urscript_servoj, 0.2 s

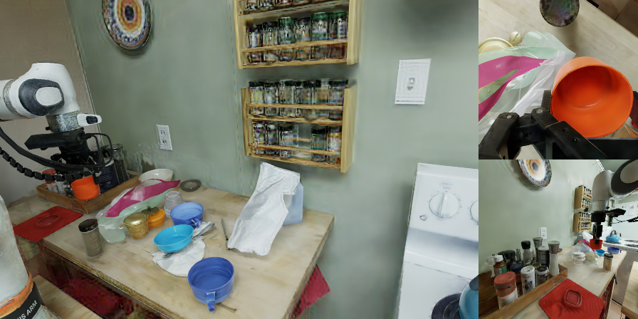R joints -6 -29 43 -152 22 128 -13, 315 226 190, 0 -3 -100, -52 85 -2, 73. Camera -82 -608 527, 78 52 -35, 53 -84 -8
servoj([-0.1052, -0.4978, 0.7486, -2.6522, 0.3910, 2.2295, -0.2325])
rq_move(43)

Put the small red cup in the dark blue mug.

servoj([-0.0875, -0.5970, 0.6385, -2.7434, 0.4262, 2.2058, -0.3246])
rq_move(160)
